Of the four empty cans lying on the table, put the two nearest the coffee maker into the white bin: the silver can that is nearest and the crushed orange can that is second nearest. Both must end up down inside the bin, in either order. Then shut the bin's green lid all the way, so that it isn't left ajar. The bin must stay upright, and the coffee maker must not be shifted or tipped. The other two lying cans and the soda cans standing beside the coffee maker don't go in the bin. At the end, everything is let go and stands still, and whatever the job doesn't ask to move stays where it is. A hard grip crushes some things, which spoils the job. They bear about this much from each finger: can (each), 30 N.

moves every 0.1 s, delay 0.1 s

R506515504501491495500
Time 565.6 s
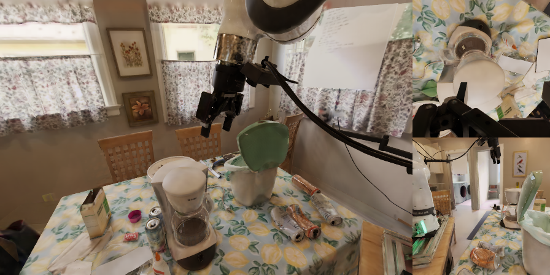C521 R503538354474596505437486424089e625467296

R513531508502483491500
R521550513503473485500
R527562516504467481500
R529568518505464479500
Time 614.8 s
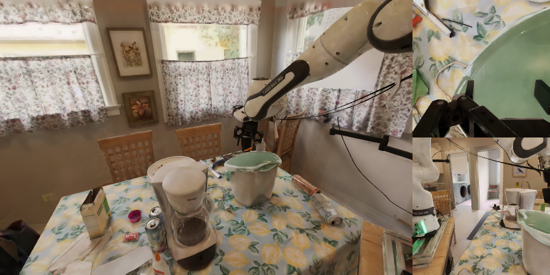C521 R545598457488597521593519468074e605484349

R496525508502502499500
R497512506502502499500
R500500500500500500500
R500500500
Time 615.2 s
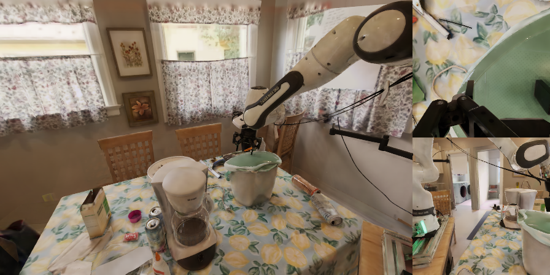C521 R544604459488597522593519468074e604488353

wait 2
R502485495
R504470491
R507445484
R511425476
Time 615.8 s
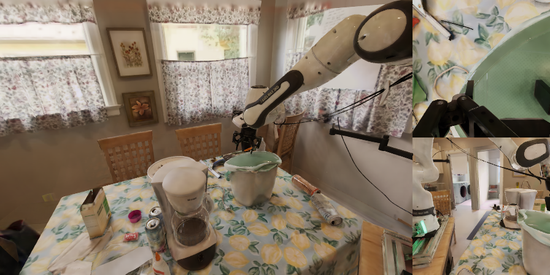C521 R544599459487597523593520468074e605486350

R513417470
R515417465
R515434466
R515451468
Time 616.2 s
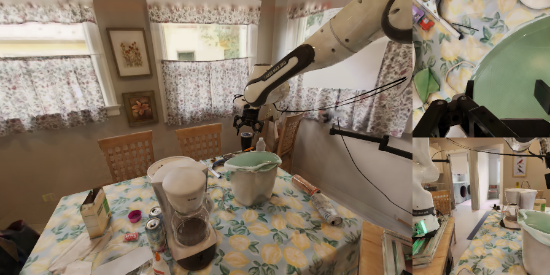C521 R545575456486596523592521468074e607479341

R513474474
R511489480
R509499484
R507501486
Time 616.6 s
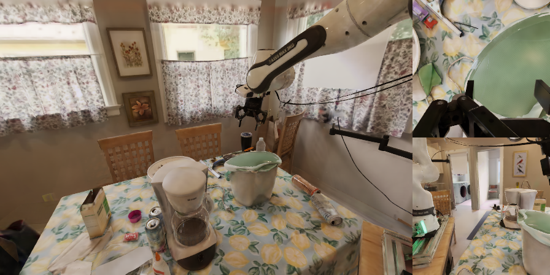C521 R547568452487596523593521468074e609475334

R506501487
R506499488
R505498489
R505497492
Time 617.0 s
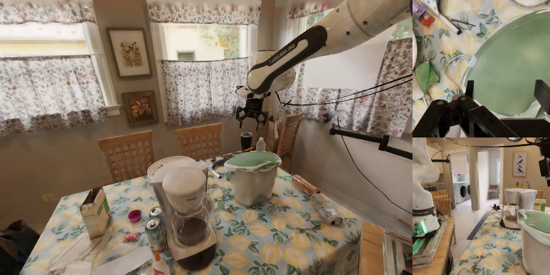C521 R548569451487597522593519468074e609475334

R503497494
R501498497
hold
hold
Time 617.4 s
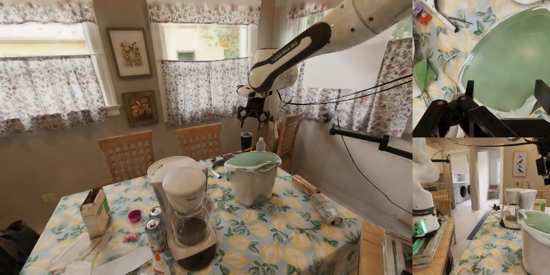C521 R549568449488597522593519468074e610474332

R499501502
R499501502
R499501502
R499501502
R499501502
R499501502
R499501502
R499501502
R499501502
R499501502
R499501502
R499501502
R499500502
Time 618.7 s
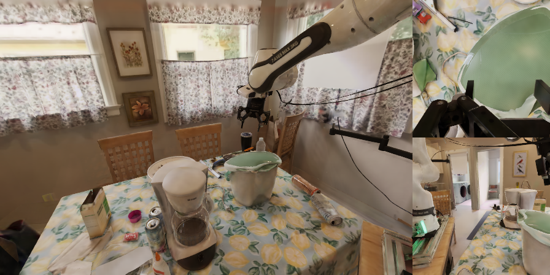C521 R549569449488597521593519468074e610474332

R499499503
R499499503
R499499503
R499499502
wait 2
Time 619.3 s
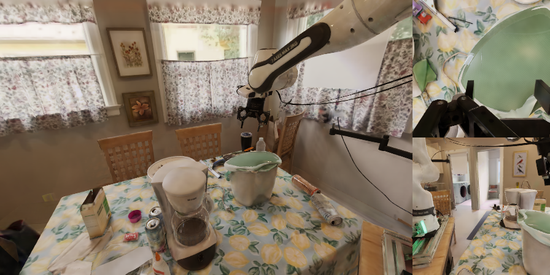C521 R548568449488597521593519468074e610474332

hold
hold
hold
hold
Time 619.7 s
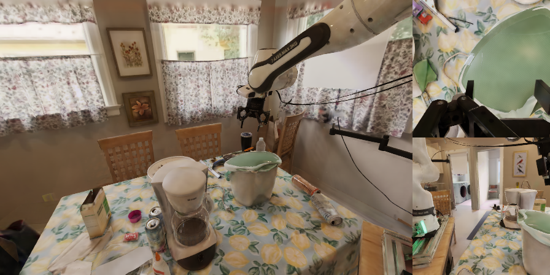C521 R548568449488597521593519468074e609474332

hold
hold
hold
hold
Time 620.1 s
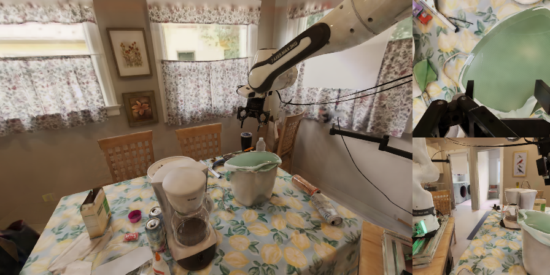C521 R548568449488597521593519468074e609474332

hold
hold
hold
hold
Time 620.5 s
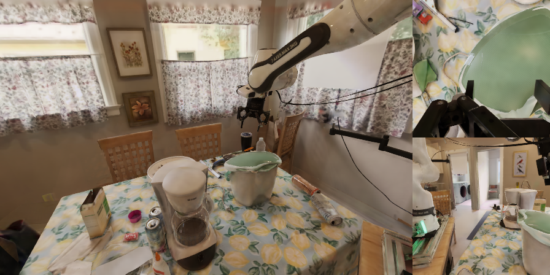C521 R548568449488597521593519468074e609474332

done
